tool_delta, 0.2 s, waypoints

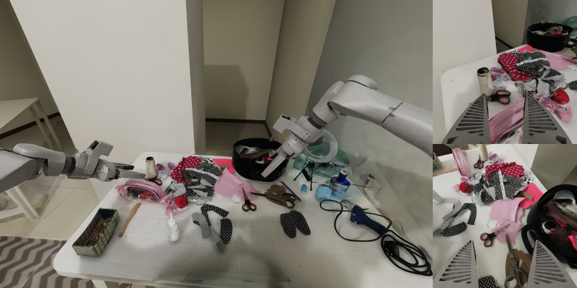R 218 424 573, -41 88 23, 48 0 88, 119. L -339 480 593, 48 61 63, 79 1 -61, 79. Base. Camera 616, 1 50 87, 100 -1 0

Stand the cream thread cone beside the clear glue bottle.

R500500500 L505482506506502495502 B500500500
